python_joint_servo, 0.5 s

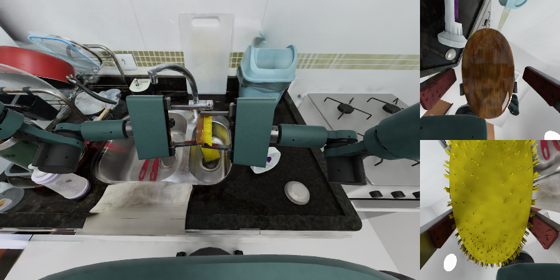R joints 57 110 90 117 117 88 -39, 446 2 256, 21 97 -12, -50 1 -86, 71. L joints -68 83 79 -134 -100 -70 -130, 472 34 245, 14 -99 -9, 49 -2 87, 86. Base. Head 0 52. Camera 212 -1 512, 62 -1 -78, -2 -100 0
right.servo_j([0.994, 1.926, 1.578, 2.042, 2.050, 1.541, -0.685])
right.gripper.move(0.071)
left.servo_j([-1.191, 1.451, 1.374, -2.344, -1.745, -1.224, -2.265])
left.gripper.move(0.086)
base.move(0.000, 0.000, 0.000)
head.move(0.000, 0.901)

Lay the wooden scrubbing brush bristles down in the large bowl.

right.gripper.move(0.031)
left.servo_j([-1.173, 1.498, 1.319, -2.308, -1.810, -1.213, -2.272])
left.gripper.move(0.085)
